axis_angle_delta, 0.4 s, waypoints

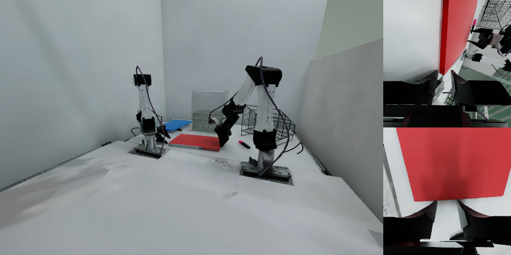R 207 -74 24, -5 52 -85, 100 6 -2, 54. L 127 262 30, 29 -83 -48, 18 -44 88, 33. Camera -700 -224 399, 89 34 -29, 36 -93 0

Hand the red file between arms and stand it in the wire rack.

right gripper: 5.4
left position: 0.5 -0.1 -1.4; rotation: -0.34 -0.73 0.59 1.6
